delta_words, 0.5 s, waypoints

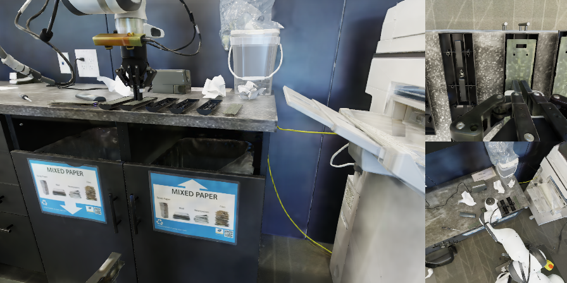R -234 117 764, -1 100 1, -97 -1 22, 9. Camera 149, 0 33 94, 100 -1 0

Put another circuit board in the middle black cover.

R left 40 up 30 near 5 tipnear 1 cw 17 tipright 1 open 41
